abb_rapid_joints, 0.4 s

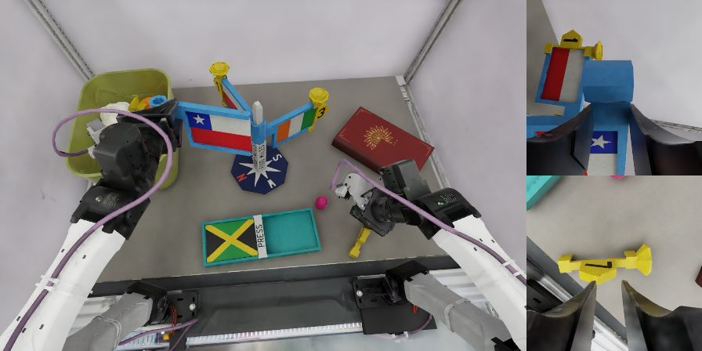R joints 16 52 43 -59 -9 -38, 168 -251 120, 30 26 -92, 81 -58 10, 30. L joints -20 60 56 -8 -18 -92, 369 199 349, 98 -1 -21, 21 -3 98, 38. Camera -33 32 816, 45 -3 -89, -7 -100 -1
T_ROB_R: MoveAbsJ [16.4,51.8,43.2,-59.1,-8.8,-37.7], vmax, fine, tool0;
T_ROB_R: g_MoveTo 29.7;
T_ROB_L: MoveAbsJ [-19.6,60.3,56.2,-7.8,-18.1,-92.5], vmax, fine, tool0;
T_ROB_L: g_MoveTo 37.9;

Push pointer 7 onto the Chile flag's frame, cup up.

T_ROB_R: MoveAbsJ [15.8,52.7,40.8,-62.7,-7.0,-40.2], vmax, fine, tool0;
T_ROB_R: g_MoveTo 30.1;
T_ROB_L: g_MoveTo 0.0;
